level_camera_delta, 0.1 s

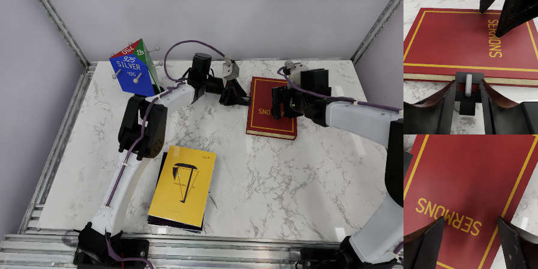R 249 651 457, -17 70 70, 98 2 22, 70. L 123 653 511, 98 17 -12, -13 1 -99, 32. Camera 704, -4 87 48, 100 5 0

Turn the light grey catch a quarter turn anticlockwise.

R505522481491500498499 L500497500500500500501
